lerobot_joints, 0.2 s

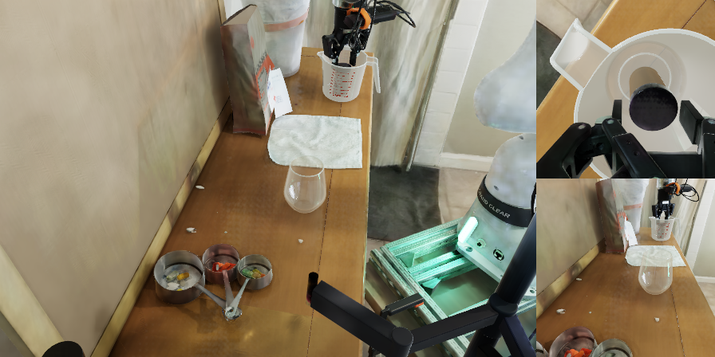R joints -29 18 34 -117 -16 131 12, 588 30 95, 0 -1 -100, -4 100 -1, 56. Camera -415 715 680, 70 -32 -64, -41 -91 0
{"j1.pos": -28.9, "j2.pos": 18.3, "j3.pos": 33.6, "j4.pos": -116.6, "j5.pos": -15.7, "j6.pos": 131.0, "j7.pos": 12.0, "grip.pos": 64}

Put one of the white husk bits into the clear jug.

{"j1.pos": -29.8, "j2.pos": 13.9, "j3.pos": 35.0, "j4.pos": -115.9, "j5.pos": -11.7, "j6.pos": 127.0, "j7.pos": 8.9, "grip.pos": 53}
